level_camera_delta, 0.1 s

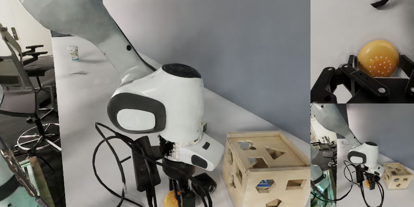R 40 457 360, 0 100 1, -20 -1 98, 82. Camera 458, -2 45 90, 100 4 0

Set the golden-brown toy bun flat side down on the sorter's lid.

R502503501499499500459
